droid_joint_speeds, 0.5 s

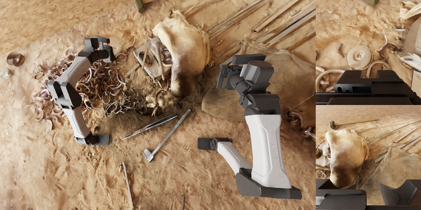R joints 1 71 71 -42 0 -1, 329 -382 209, 73 1 -69, 2 -100 1, 74. L joints -7 140 114 -27 12 8, 573 288 2, 57 -28 -78, -35 -93 8, 8. Camera 119 -126 794, 15 11 -98, 2 -99 -11

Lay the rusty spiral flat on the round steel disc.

[0.00, 0.00, 0.00, 0.00, 0.00, 0.00, 0.00, 0.01, -0.07, -0.10, 0.01, 0.04, -0.04, 1.00]
